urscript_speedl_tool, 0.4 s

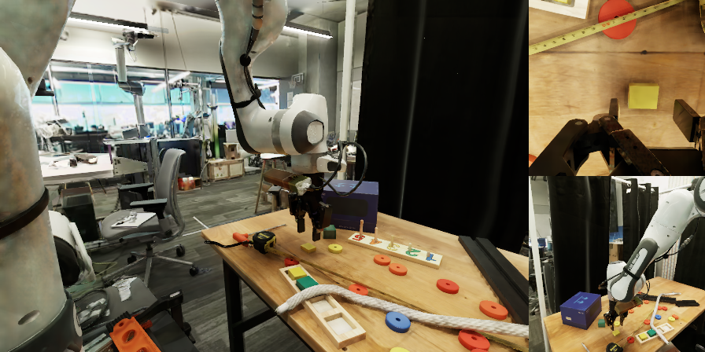R 106 289 632, -1 100 1, -54 -1 84, 51. Camera 338, 0 21 98, 100 2 0

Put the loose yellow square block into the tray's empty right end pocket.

speedl(in_tool([-0.001, 0.001, 0.033, 0.00, 0.00, 0.00]), a=5)
rq_move(94)
